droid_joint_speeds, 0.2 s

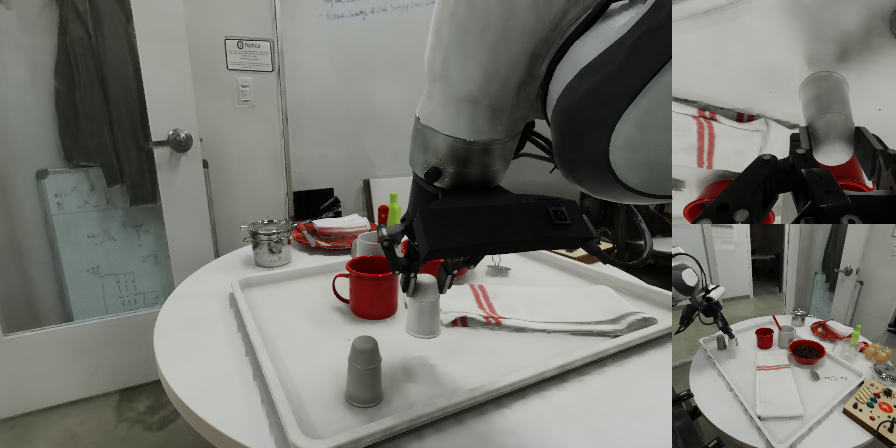R joints -83 -25 117 -152 -6 177 69, 442 200 119, 39 -17 -90, 38 92 -1, 34. Camera 117 497 310, 85 -46 -26, -48 -87 -3

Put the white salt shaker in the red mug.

[-0.33, 0.04, 0.06, 0.39, 0.07, -0.35, -0.12, 1.00]
